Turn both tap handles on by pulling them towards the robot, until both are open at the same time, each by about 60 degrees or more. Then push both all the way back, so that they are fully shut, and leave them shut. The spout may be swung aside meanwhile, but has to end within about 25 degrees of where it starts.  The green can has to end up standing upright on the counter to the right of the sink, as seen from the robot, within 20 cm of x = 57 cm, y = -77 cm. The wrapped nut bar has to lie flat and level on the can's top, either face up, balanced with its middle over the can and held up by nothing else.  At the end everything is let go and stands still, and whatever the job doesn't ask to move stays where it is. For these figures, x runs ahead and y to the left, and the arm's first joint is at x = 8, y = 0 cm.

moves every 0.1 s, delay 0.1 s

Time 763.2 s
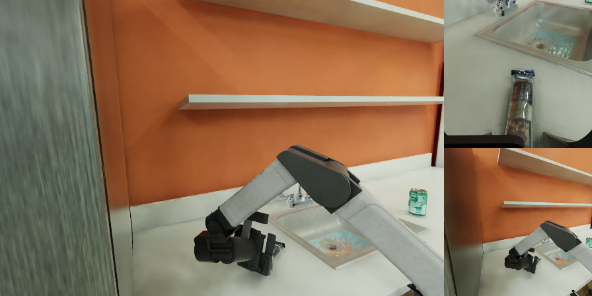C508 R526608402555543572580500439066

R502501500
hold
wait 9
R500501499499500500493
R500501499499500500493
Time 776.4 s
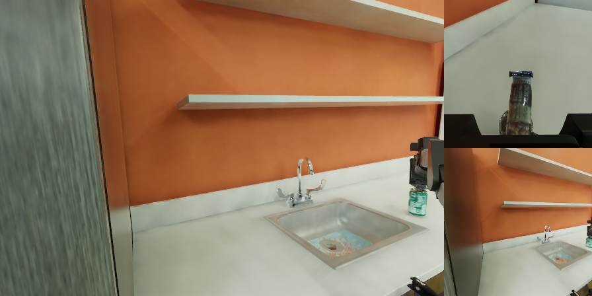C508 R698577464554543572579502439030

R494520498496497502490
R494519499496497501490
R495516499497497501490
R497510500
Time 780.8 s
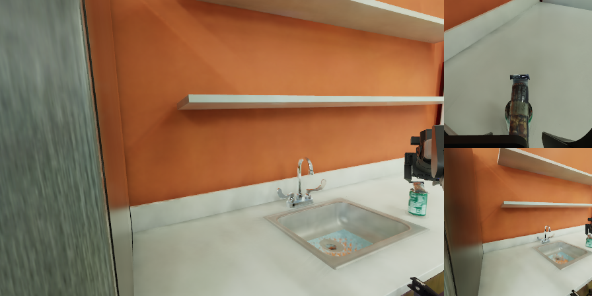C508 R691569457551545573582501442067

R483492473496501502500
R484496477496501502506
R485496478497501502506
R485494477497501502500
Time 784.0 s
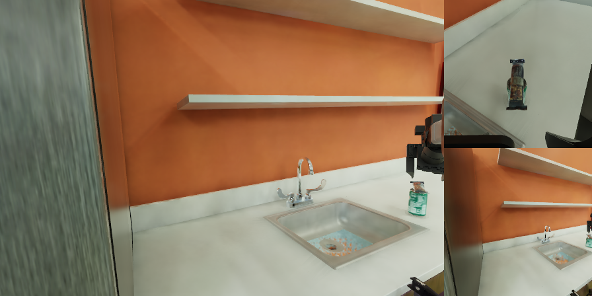C508 R680561440551549571581501441074

hold
hold
hold
hold
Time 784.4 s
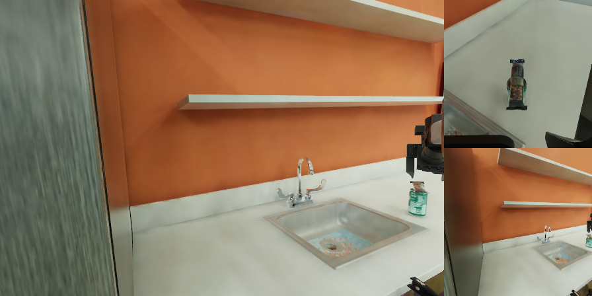C508 R680561440551549571581501441074

done
